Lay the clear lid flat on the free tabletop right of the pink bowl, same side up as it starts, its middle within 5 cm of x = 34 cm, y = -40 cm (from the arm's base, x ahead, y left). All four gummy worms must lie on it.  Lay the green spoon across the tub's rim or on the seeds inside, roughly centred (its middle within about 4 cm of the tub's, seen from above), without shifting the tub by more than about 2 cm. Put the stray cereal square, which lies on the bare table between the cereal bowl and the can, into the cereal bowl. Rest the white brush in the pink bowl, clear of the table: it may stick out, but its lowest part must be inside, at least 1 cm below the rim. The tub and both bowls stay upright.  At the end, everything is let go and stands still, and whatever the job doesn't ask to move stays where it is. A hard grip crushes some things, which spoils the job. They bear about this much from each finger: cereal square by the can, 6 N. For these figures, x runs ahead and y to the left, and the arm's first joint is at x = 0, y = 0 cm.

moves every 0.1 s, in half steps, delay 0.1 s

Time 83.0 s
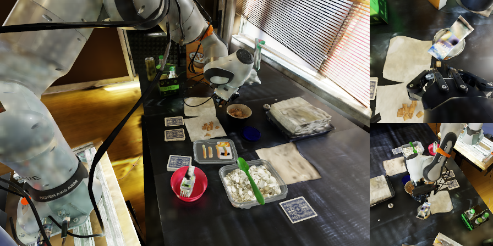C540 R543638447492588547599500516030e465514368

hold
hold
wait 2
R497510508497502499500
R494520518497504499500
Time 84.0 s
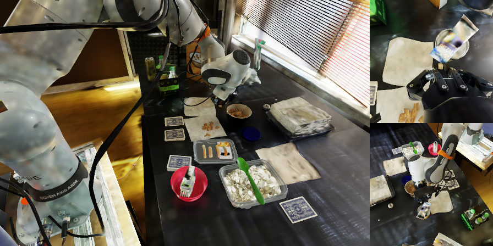C540 R542641449493589546599501514030e464516370

R508520510
R507512508
R507508508
R507506506
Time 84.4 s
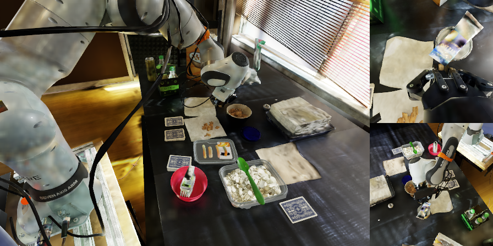C540 R542643450493589545599500514030e464518370

R507506506
R507508506
R504508505
R503506503
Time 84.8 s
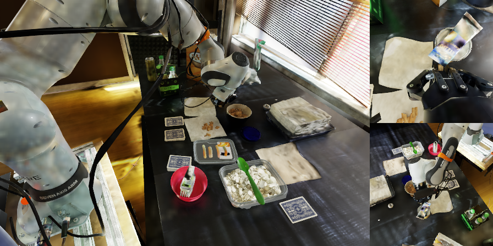C540 R542643450493589546599500514030e464518371

R503504501
R503504501
R502504499
R500504500
R500504500
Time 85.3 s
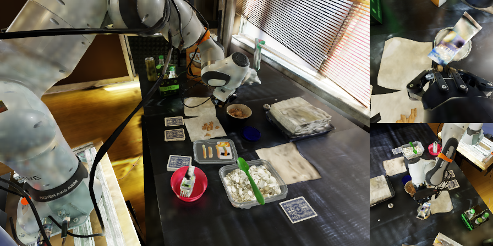C540 R543643451494589546599500514030e465518371

R499504498
R499504498
R499504498
R499504498
R499504498
R499502498
hold
R499502498500500500485
R499502498500500500485
R499498498500500500488
R498496496
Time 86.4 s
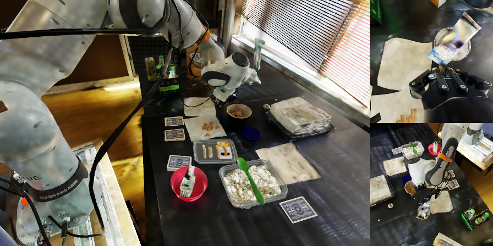C540 R543643451494588546599500514016e465518371

R498494494
R498494494
R498494494
R498494494
R498494494
R498494494
R498494494
R499470483
R500446470
R501408450496494500500
R501372435491486499500
